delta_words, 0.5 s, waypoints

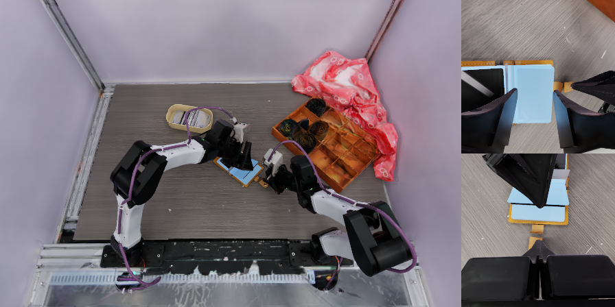R 109 926 413, -69 52 51, 59 0 80, 0. L 40 931 475, 71 68 20, 65 -51 -56, 55. Camera 966, -1 87 49, 100 2 0

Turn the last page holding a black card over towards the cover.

R left 21 down 3 cw 1 L left 5 up 6 away 1 tipnear 7 ccw 1 tipright 8 close 2
